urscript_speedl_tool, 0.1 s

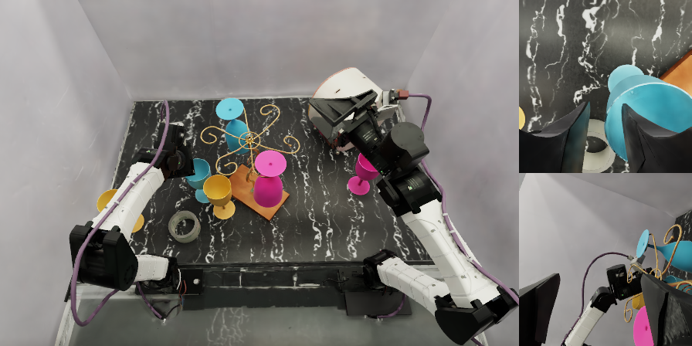R 115 502 454, -57 -13 81, 17 95 28, 87. L -263 806 491, -9 82 56, 99 1 15, 32. Camera 959, -3 86 51, 100 3 0

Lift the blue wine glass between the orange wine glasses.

speedl(in_tool([-0.111, -0.032, 0.028, 0.17, -0.07, 0.64]), a=5) # right
rq_move(1) # right
speedl(in_tool([-0.003, -0.004, -0.001, 0.04, 0.00, -0.01]), a=5) # left
rq_move(255) # left
